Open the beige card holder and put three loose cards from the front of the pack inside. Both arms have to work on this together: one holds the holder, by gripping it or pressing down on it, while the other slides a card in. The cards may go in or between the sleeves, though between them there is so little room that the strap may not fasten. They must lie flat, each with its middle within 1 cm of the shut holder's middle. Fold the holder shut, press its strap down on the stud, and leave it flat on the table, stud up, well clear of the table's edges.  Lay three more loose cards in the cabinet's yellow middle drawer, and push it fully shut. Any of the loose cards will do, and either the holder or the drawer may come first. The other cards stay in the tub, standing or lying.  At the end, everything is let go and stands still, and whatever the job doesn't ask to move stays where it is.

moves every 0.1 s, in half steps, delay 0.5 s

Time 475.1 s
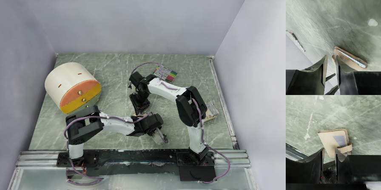C559 R500722355473596494583527548020 L519726346543578545445563445019

R542498466491510477500 L488520490493500506500
R539500463489508480500 L488520490493500506500
R537498461488506480500 L488520490493500506500
R537496461486506483500 L488520490493500506500
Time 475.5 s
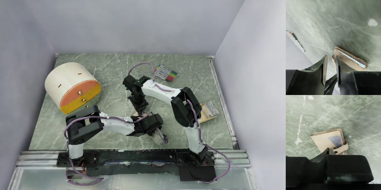C559 R502725355490599502587508549000 L519726346543578545445563445019

R537496461486506483500 L488520490493500506500
R537494463486506483500 L488520490493500506500
R537492463486506485500 L488520490493500506500
R537492463486506485500 L488520490493500506500
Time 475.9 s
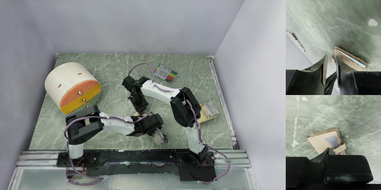C559 R503725356493600504587504548000 L519726346543578545445563445019

R534492466487504486500 L488520490493500506500
R531492471489504488500 L488520490493500506500
R524492477492502490500 L488520490493500506500
R522494479492500491500 L488520490493500506500
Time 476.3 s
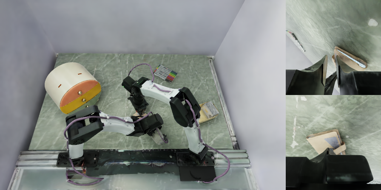C559 R503726355494600504588503548000 L519726346543578545445563445019

R520494479492498491500 L488520490493500506500
R520494479492498493500 L488520490493500506500
R519494482494498493500 L488520490493500506500
R497494503 L488520490493500506500
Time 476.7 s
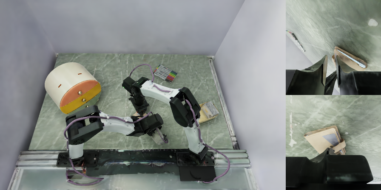C559 R504726354497600502589502546000 L519726346543578545445563445019

R481492518508498510500 L488520490493500506500
R478492521508498510500 L488520490493500506500
R480494521508500510500 L488520490493500506500
R483496518508500509500 L488520490493500506500
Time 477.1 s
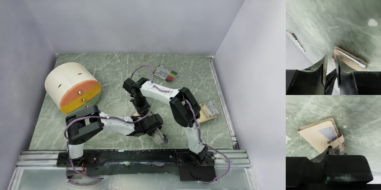C559 R508726350503600497589499545000 L519726346543578545445563445019

R485498516506500507500 L488520490493500506500
R488498513505500505500 L488520490493500506500
R493498508 L488520490493500506500
R495498505 L488520490493500506500
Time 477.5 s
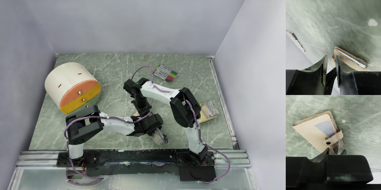C559 R509725349505600495589498545000 L519726346543578545445563445019

R497498505 L488520490493500506500
R498498502 L488520490493500506500
L488520490493500506500
L488520490493500506500
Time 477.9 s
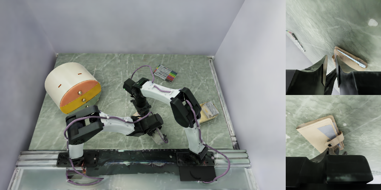C559 R508725350502600498589499545000 L519726346543578545445563445019

L488520490493500506500
R500508502 L488520490493500506500
R497514503 L488520490493502506500
R497522503 L488520490493500506500
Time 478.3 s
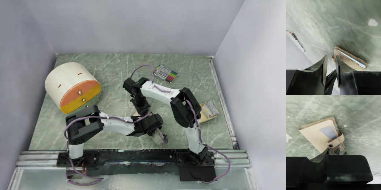C559 R507725351501600499589500545000 L519726346543578545445563445019

R498528502 L488520490493500506500
R500528502 L488520490493500506500
R504534499 L488520490493500506500
R507538494495500495500 L488520490493500506500
R509540492495500495500 L488520490493500506500
R510546492492500493500 L488520490493500506500
R514550489492500491500 L488520490493500506500
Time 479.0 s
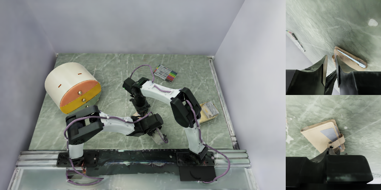C559 R506725352499600500589501545000 L519726346543578545445563445019

R515550486492500490500 L488520490493500506500
R515550484492500490500 L488520490493500506500
R517550486492500490500 L488520490493500506500
R517550486492500490500 L488520490493500506500
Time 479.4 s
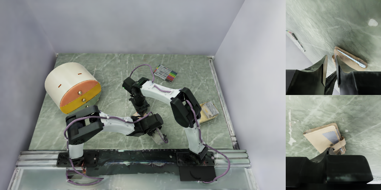C559 R505725353497600502589501545000 L519726346543578545445563445019

R517550486492500490500 L488520490493500506500
R517550486492500490500 L488520490493500506500
R517548486492500490500 L488520490493500506500
R517546486492500490500 L488520490493500506500
R517546486492500490500 L488520490493500506500
R518546488492500490500 L488520490493500506500
R518546488492500490500 L488520490493500506500
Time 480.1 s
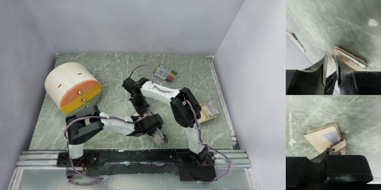C559 R504726353497600502589502546000 L519726346543578545445563445019

R517544486492500490500 L488520490493500506500
R517544486492500490500 L488520490493500506500
R518544488492500490500 L488520490493500506500
R518544488492500490500 L488520490493500506500
R518542488492500490500 L488520490493500506500
R518542488492500490500 L488520490493500506500
R518542488492500490500 L488520490493500506500
R518542488492500490500 L488520490493500506500
R518542488492500490500 L488520490493500506500
R517542486492500490500 L488520490493500506500
R517542486492500490500 L488520490493500506500
R518542488492500490500 L488520490493500506500
R500500500500500500500 L488520490493500506500
L488520490493500506500
L488520490493500506500
L488520490493500506500
R506494501 L488520490493500506500
R511486502498500498500 L488520490493500506500
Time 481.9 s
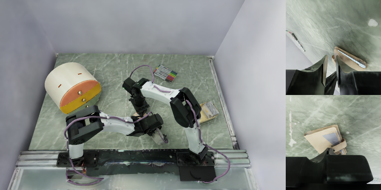C559 R504726353496600502589503546000 L519726346543578545445563445019

R520486500494500493500 L488520490493500506500
R528488496491500488500 L488520490493500506500
R523492495492500490500 L488520490493500506500
R517498494494500491500 L488520490493502506500
R507500494497500495500 L488520490493500506500
R505504493497500495500 L488520490493500506500
R502508489497500495500 L488520490493500506500
R502512489497502495500 L488520490493500506500
R505516487495502495500 L488520490493500506500
R505520485495502495500 L488520490493500506500
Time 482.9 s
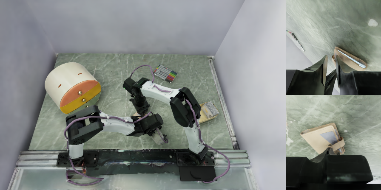C559 R506726353498600500589501546000 L519726346543578545445563445019

R505520485495502495500 L488520490493500506500
R505520485495502495500 L488520490493500506500
R505520485495502495500 L488520490493500506500
R505520485495502495500 L488520490493500506500
R505518485495502495500 L488520490493500506500
R505518485495502495500 L488520490493500506500
R505518485495502495500 L488520490493500506500
R505518485495502495500 L488520490493500506500
R505518485495502495500 L488520490493500506500
R505518485495502495500 L488520490493500506500
R505518485495502495500 L488520490493500506500
R505518485495502495500 L488520490493500506500
R505518485495502495500 L488520490493500506500
R504518483495502495500 L488520490493500506500
R504518481495502495500 L488520490493500506500
R504518479495502495500 L488520490493500506500
R503518477495502495500 L488520490493500506500
R503518477495502495500 L488520490493502506500
R503518475495502495500 L488520490493500506500
R500518473493500495500 L488520490493500506500
R500518471493500495500 L488520490493500506500
R500518471491500496500 L488520490493500506500
R502518471491502496500 L488520490493500506500
R502518473491502496500 L488520490493500506500
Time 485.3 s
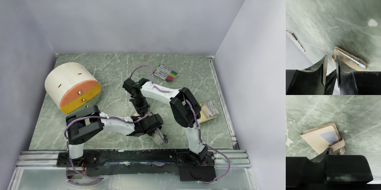C559 R506727353499600502589500546000 L519726346543578545445563445019

R502518473491502496500 L488520490493500506500
R502518473491502496500 L488520490493500506500
R502518473489502496500 L488520490493502506500
R502518473489502496500 L488520490493500506500
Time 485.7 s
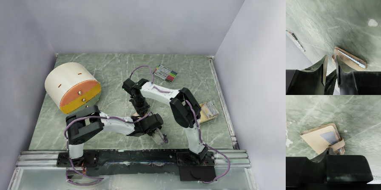C559 R506727353500600503589499546000 L519726346543578545445563445019

R502518473489502496500 L488520490493500506500
R502518473489502496500 L488520490493500506500
R502518473489502496500 L488520490493500506500
R502518473489502496500 L488520490493500506500
R502518473489502496500 L488520490493500506500
R502518473489502496500 L488520490493502506500
R503520475489502496500 L488520490493500506500
R503524477489502496500 L488520490493500506500
R502526479489502496500 L488520490493500506500
R502530481489502496500 L488520490493500506500
R500532482489502496500 L488520490493500506500
R501534484489502496500 L488520490493500506500
R501536484489502496500 L488520490493500506500
R501536484489502496500 L488520490493500506500
R499538486491502496500 L488520490493500506500
R499540486489502496500 L488520490493500506500
R499540486489502496500 L488520490493500506500
R499540486489502496500 L488520490493500506500
R499540486491502496500 L488520490493502506500
R499540486491502496500 L488520490493500506500
R499540486491502496500 L488520490493500506500
R499540486489502496500 L488520490493500506500
R499540484489502496500 L488520490493502506500
R499540484489502496500 L488520490493500506500
R499540486489502496500 L488520490493502506500
R499540486489502496500 L488520490493500506500
R499540486491502496500 L488520490493500506500
R499540486491502496500 L488520490493500506500
R499540486491502496500 L488520490493500506500
R500500500500500500500 L488520490493500506500
L488520490493500506500
L488520490493500506500
L488520490493500506500
R502490500498498502535 L488520490493500506500
R502480502497498503535 L488520490493500506500
R505480505488490513528 L488520490493502506500
R489482496476482530500 L488520490493502506500
R491482496469476537500 L488520490493500506500
R496482499466472540500 L488520490493500506500
R503486503466476542500 L488520490493500506500
R505488505467478544500 L488520490493500506500
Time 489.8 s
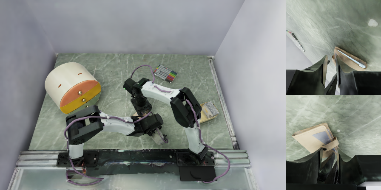C559 R509726354504600505588495546032 L519726346543578545445563445019

R505490505465484548500 L488520490493500506500
R505490505465488548500 L488520490493502506500
R500488498474492538500 L488520490493500506500
R494486491481492527500 L488520490493500506500
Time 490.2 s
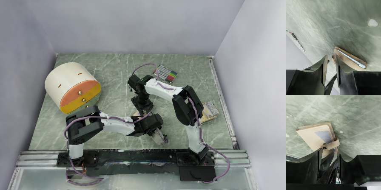C559 R509726355490599492584512553034 L519726346543578545445563445019

R486490485488492519500 L488520490493500506500
R486496483489494517500 L488520490493502506500
R486502483490496512500 L488520490493500506500
R486506483490498512500 L488520490493500506500
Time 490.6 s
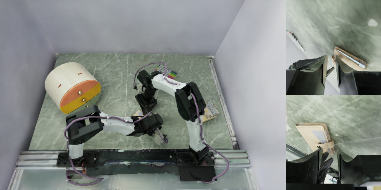C559 R512727358473594478577534554034 L519726346543578545445563445019

R482500483492498510500 L488520490493502506500
R480494482494498510500 L488520490493500506500
R477490480494498510500 L488520490493500506500
R477488476494500510500 L488520490493500506500
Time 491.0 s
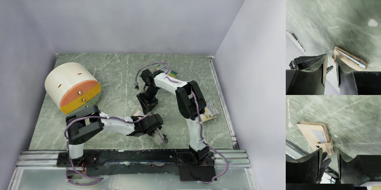C559 R512727358468591474574541554034 L519726346543578545445563445019

R474488473494500510500 L488520490493502506500
R471488469494500510500 L488520490493500506500
R471488469491498508500 L488520490493502506500
R471488469491498508500 L488520490493500506500
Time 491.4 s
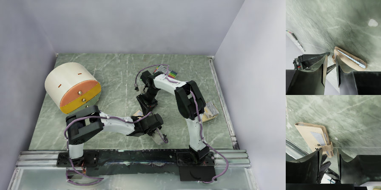C559 R512729357467590473573543553034 L519726346543578545445563445019

R471488471491498508500 L488520490493500506500
R471488471491498508500 L488520490493500506500
R471488471491498508500 L488520490493500506500
R471488471491498508500 L488520490493500506500
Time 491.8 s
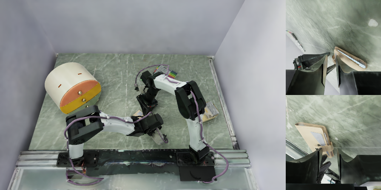C559 R511729357466591474573543553034 L519726346543578545445563445019

R473488471491498508500 L488520490493500506500
R473488471491498508500 L488520490493502506500
R473488471491498508500 L488520490493500506500
R473488471491498508500 L488520490493502506500
R473488471491498508500 L488520490493500506500
R473488471491498508500 L488520490493500506500
R473488471491498508500 L488520490493500506500
R500500500500500500500 L488520490493502506500
L488520490493502506500
L488520490493500506500
L488520490493500506500
R498492498500500500521 L488520490493500506500
R498486498500500500521 L488520490493502506500
R495480497498500502515 L488520490493500506500
R495476495 L488520490493500506500
R490476490 L488520490493500506500
R482476483 L488520490493502506500
R477476478 L488520490493500506500
